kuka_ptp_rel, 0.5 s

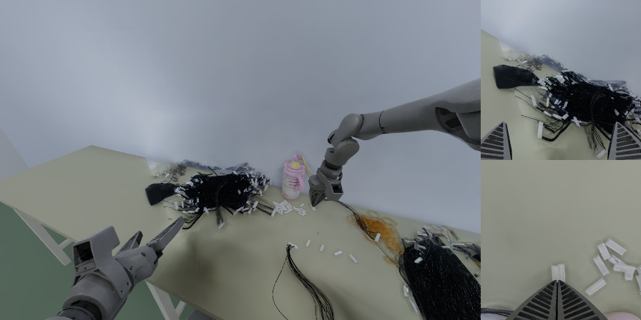R joints 34 -37 -137 -65 -38 47 19, 472 -305 19, 20 1 -98, -1 100 1, 0. L joints 141 -18 -9 -168 -18 32 -12, 214 250 176, 93 -2 -36, 11 -94 33, 119. Base. Camera -118 25 589, 86 0 -50, 0 -100 0

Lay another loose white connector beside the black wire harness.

R: PTP_REL {A1 1.87, A2 -3.10, A3 -0.78, A4 -5.36, A5 0.21, A6 -1.62, A7 2.10}
